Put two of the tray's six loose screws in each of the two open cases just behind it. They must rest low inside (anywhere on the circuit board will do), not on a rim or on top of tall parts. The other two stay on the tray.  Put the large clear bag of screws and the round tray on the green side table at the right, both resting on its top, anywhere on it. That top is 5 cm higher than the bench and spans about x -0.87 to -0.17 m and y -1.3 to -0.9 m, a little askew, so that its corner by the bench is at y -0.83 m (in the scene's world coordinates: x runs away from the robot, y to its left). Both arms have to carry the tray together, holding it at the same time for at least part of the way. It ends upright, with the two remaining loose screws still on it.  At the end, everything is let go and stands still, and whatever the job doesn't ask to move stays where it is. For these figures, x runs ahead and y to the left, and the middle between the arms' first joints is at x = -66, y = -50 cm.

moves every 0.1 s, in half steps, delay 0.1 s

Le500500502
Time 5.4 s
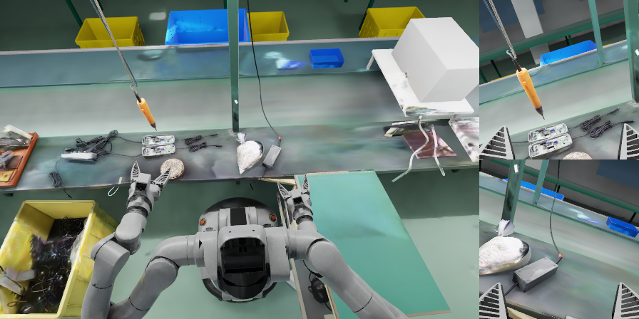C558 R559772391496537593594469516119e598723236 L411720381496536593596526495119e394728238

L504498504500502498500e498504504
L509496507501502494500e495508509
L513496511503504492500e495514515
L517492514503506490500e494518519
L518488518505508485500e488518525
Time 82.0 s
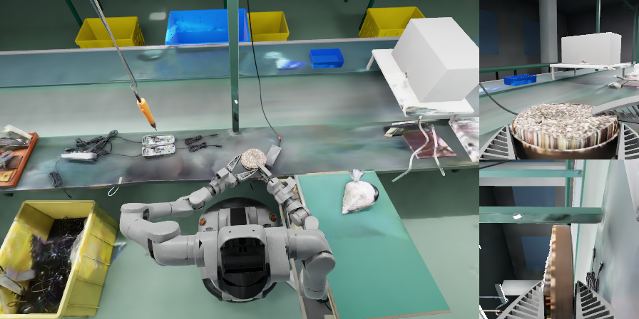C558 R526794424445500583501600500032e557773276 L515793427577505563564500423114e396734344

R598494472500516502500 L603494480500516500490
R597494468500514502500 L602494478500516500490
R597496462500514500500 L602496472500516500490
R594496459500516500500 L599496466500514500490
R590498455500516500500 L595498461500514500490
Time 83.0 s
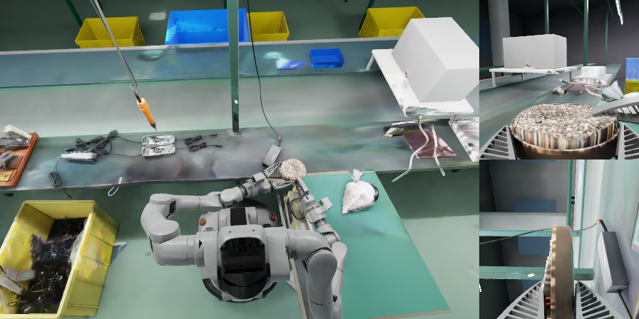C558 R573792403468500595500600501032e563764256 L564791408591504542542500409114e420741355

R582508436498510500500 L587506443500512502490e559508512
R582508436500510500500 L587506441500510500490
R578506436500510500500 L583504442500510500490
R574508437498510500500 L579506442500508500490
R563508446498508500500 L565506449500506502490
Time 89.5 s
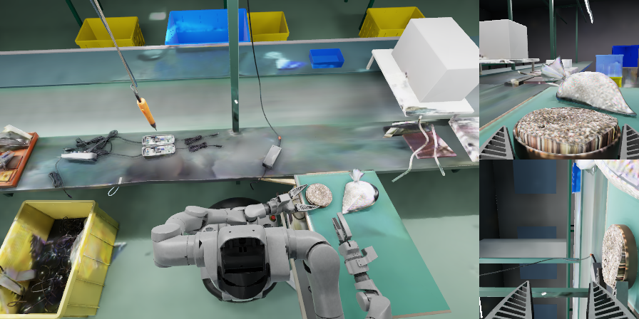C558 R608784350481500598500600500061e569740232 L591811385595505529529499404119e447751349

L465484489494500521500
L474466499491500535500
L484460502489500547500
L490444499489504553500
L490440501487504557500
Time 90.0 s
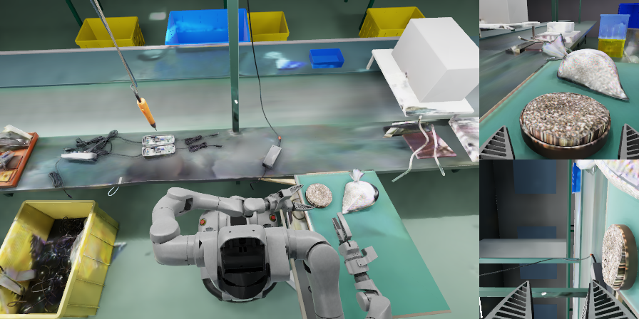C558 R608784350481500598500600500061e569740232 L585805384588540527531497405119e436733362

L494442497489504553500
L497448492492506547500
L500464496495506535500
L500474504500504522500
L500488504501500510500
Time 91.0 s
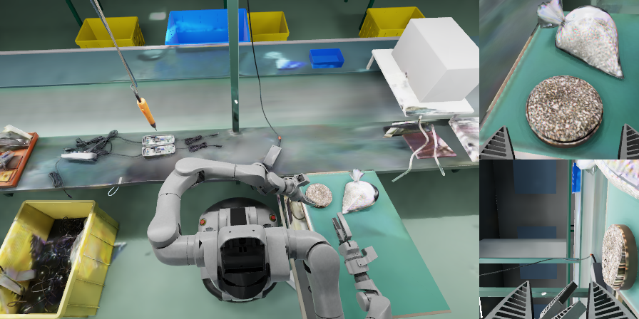C558 R608784350481500598500600500061e569740232 L584795383567572520530500404119e447706372

hold
hold
hold
hold
hold
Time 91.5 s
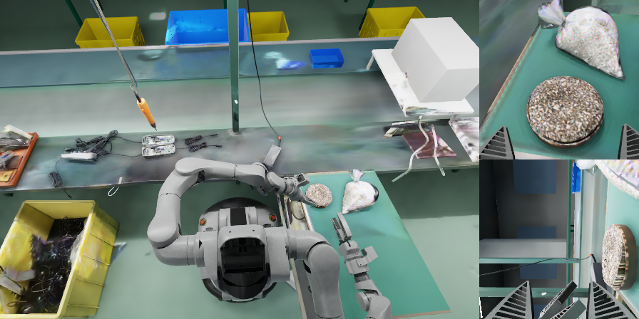C558 R608784350481500598500600500061e569740232 L584795383567572521530500405119e447706372

hold
hold
hold
hold
hold
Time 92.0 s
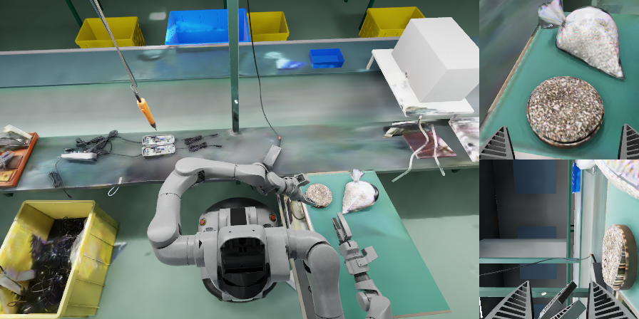C558 R608784350481500598500600500061e569740232 L584795383567572521530500405119e447706372

done
